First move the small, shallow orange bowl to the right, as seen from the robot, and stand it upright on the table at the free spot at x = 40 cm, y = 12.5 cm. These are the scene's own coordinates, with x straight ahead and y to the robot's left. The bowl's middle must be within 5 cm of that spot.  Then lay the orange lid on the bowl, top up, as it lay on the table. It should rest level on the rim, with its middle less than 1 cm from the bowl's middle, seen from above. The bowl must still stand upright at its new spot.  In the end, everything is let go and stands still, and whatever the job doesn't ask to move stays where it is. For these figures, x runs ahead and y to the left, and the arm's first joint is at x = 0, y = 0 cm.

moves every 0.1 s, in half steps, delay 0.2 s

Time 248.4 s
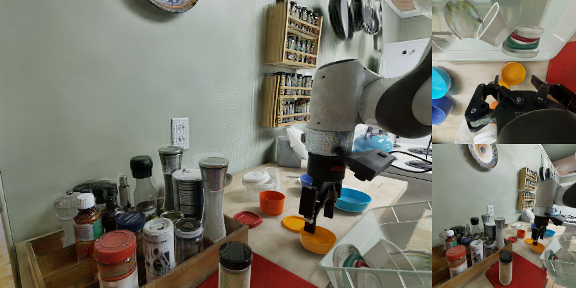C512 R558577374500600501426501433087e637427370

R502530498
R500526500
R500524500
R500520502
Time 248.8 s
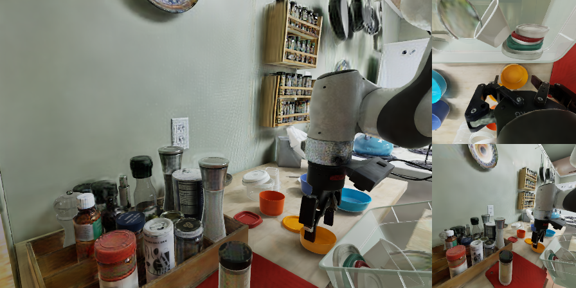C512 R559581374500600501426501433087e633428373

R498520504
R498514506
R498510506
R498506504
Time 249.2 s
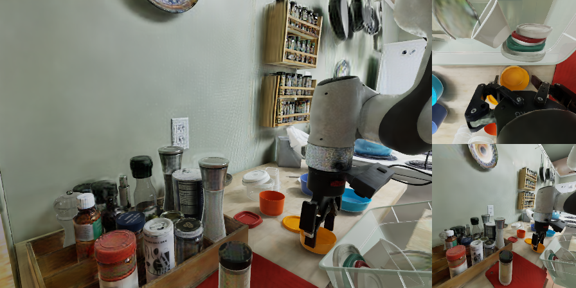C512 R559584373500600501426501433087e630429375

R498502504
R498502504
R500500506
R500502504
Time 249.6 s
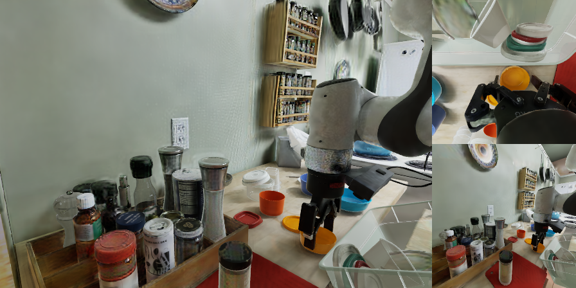C512 R558584373500600500426500433087e630429376

hold
hold
R500500496
R500500496
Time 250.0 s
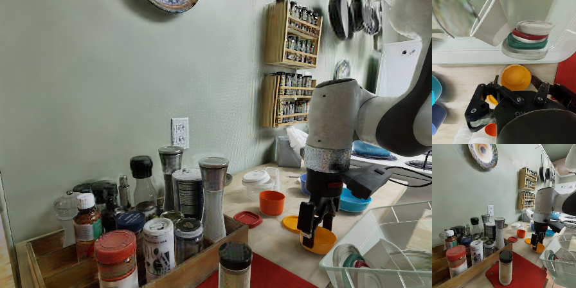C512 R558585374500600500426500433087e629429376

hold
hold
hold
hold
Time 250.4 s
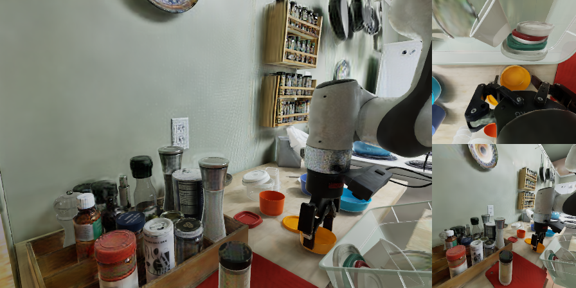C512 R558585374500600500426500433087e629429376

R500498500500500500460
R500498500500500500460
R500498500500500500460
R502498500500500500460
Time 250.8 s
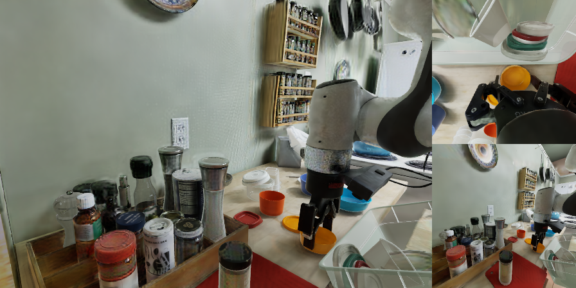C512 R558585374500600500426500433076e629429376

R502498500500500500460
R502498500500500500460
hold
hold
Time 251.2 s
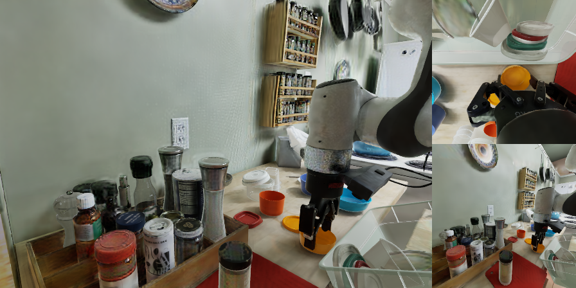C512 R558585374500600500426500433075e630429376

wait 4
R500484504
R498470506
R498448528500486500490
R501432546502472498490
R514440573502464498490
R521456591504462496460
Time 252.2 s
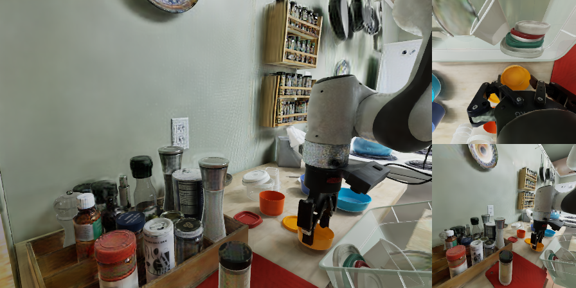C512 R557580376499600499429498430069e633428374

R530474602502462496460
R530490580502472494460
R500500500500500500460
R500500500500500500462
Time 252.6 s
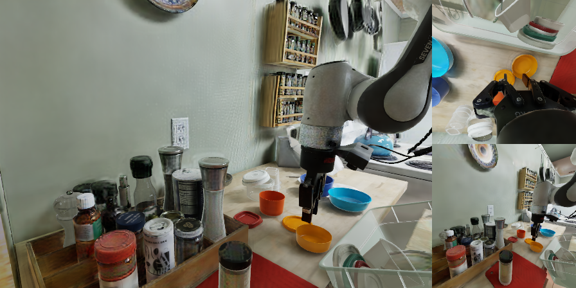C512 R558575389498600500443499418034e638426371

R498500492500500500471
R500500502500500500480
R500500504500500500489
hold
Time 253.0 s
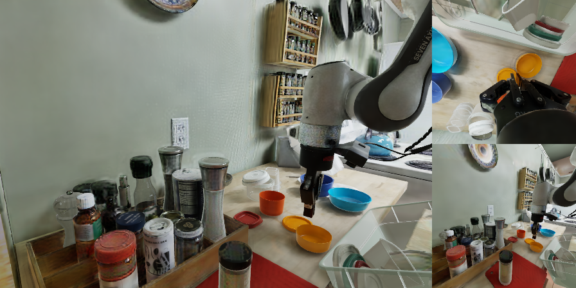C512 R558575388498600500443499418002e639426372

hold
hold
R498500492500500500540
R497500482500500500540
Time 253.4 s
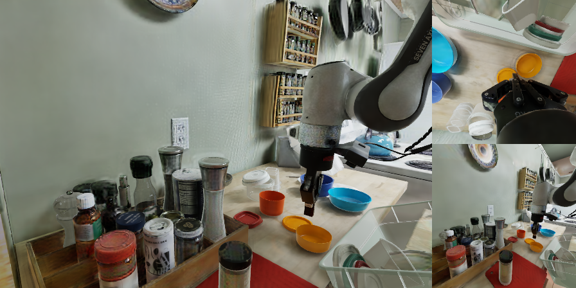C512 R558575388498600500443499418000e639426371

R496500466500506500540
R495500454500512498540
R495500448500516498540
R497500452500516498540
